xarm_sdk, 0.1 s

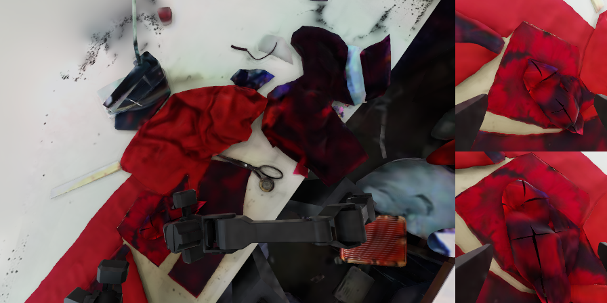R 395 188 123, 45 45 -77, 79 -61 10, 86. L 415 365 184, 39 -23 -89, 44 -81 39, 86. Camera 354 12 836, 10 -11 -99, -74 -67 0
right.set_servo_cartesian([395.3, 188.2, 122.8, 172.4, -38.7, 56.9])
right.set_gripper_position(847)
left.set_servo_cartesian([415.1, 365.1, 184.4, 156.3, -12.3, 33.6])
left.set_gripper_position(850)

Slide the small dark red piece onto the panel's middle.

right.set_servo_cartesian([395.3, 188.0, 122.6, 172.4, -38.6, 56.9])
left.set_servo_cartesian([412.6, 367.1, 195.6, 156.8, -14.0, 32.5])
